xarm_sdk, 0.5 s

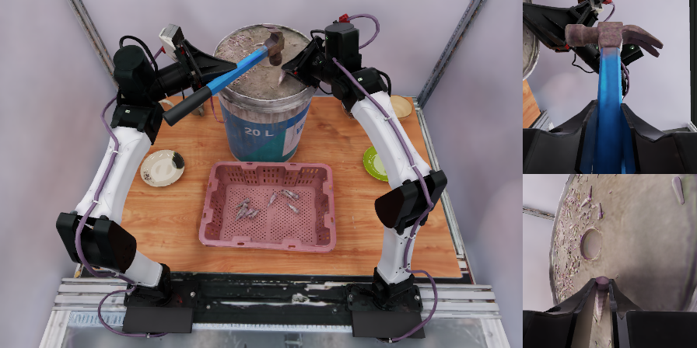R 490 -42 387, 80 47 -37, 4 -66 -75, 14. L 364 89 494, 47 -88 10, -21 1 98, 25. Camera -175 5 968, 51 3 -86, 2 -100 -2
right.set_servo_cartesian([490.2, -42.0, 386.9, -115.9, -33.2, -44.6])
right.set_gripper_position(134)
left.set_servo_cartesian([363.8, 88.9, 493.6, 84.0, -10.3, 29.0])
left.set_gripper_position(237)

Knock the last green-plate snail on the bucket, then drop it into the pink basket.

right.set_servo_cartesian([490.3, -41.1, 390.0, -114.8, -33.1, -45.6])
right.set_gripper_position(0)
left.set_servo_cartesian([366.3, 87.7, 475.1, 85.3, -8.3, 28.5])
left.set_gripper_position(0)
